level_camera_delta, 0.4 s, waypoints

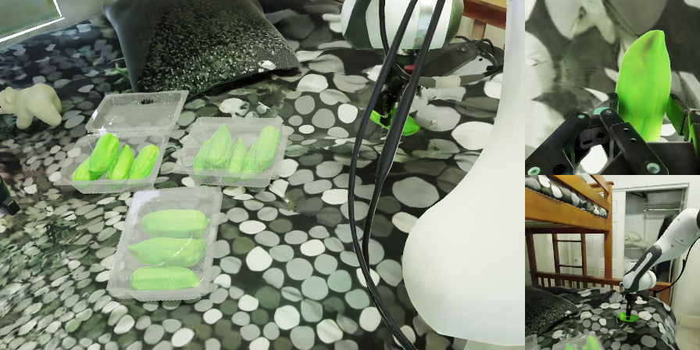R 214 629 849, -6 100 6, -78 -1 -63, 49. Camera 724, -7 67 74, 100 10 0

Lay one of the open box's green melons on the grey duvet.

R501549504500500500460
